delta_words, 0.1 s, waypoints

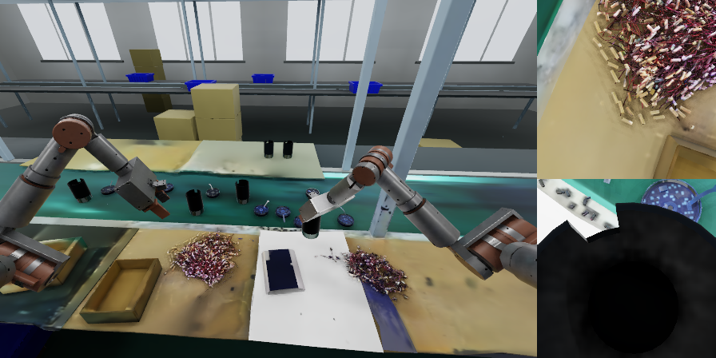R 144 488 565, -27 83 48, 86 -1 50, 65. L -319 416 523, 39 91 15, 36 0 -93, 72. Base. Camera 618, 0 52 85, 100 0 0

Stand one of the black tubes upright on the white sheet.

R left 8 down 16 away 2 tipaway 0 close 1 L right 0 tipaway 0 B500500500
